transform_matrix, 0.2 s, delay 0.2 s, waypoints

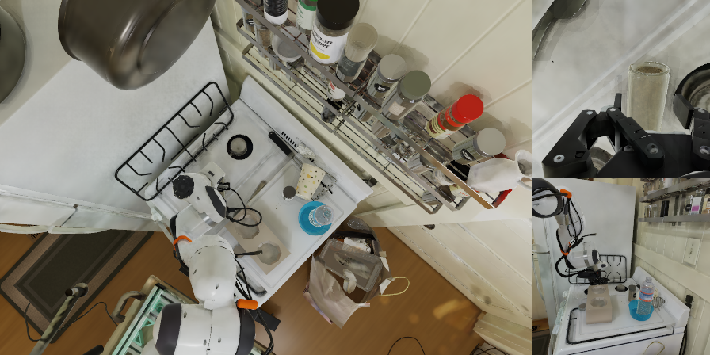R 514 243 28, 18 -7 -98, -55 82 -16, 61. Camera 453 -11 1422, 13 8 -99, 52 -85 0
matrix: -0.815 -0.549 0.184 0.514 -0.568 0.820 -0.072 0.243 -0.111 -0.163 -0.980 0.028; gripper: 0.061

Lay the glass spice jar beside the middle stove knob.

matrix: -0.816 -0.551 0.174 0.518 -0.571 0.816 -0.093 0.242 -0.091 -0.175 -0.980 0.022; gripper: 0.007
